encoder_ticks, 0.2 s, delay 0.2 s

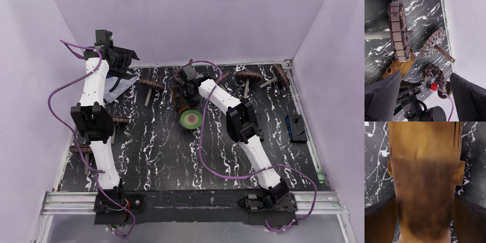R joints 34 146 133 -51 -9 20, 448 40 32, 26 35 -90, 31 -91 -27, 66. L joints 2 126 133 -61 11 -73, 541 257 223, 58 -19 -79, 75 -26 61, 66. Camera -175 19 951, 51 3 -86, 0 -100 -3
2432,3715,3561,1464,1946,2278,66,2072,3482,3556,1355,2174,1218,66

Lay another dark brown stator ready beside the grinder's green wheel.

2431,3721,3565,1456,1942,2277,24,2063,3540,3537,1293,2253,1230,65
